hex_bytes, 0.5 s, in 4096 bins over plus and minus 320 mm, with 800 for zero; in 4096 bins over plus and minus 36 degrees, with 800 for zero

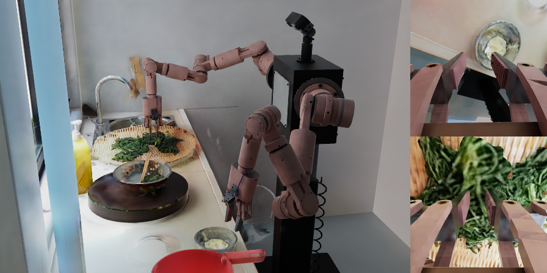R -243 765 2112, 1 100 1, -92 1 -38, 22. L 83 710 1213, -14 97 18, -59 -23 77, 37. Camera 844, 0 34 94, 100 0 0

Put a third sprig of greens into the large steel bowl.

AA98B168C6AD922972C22800800800800800800879
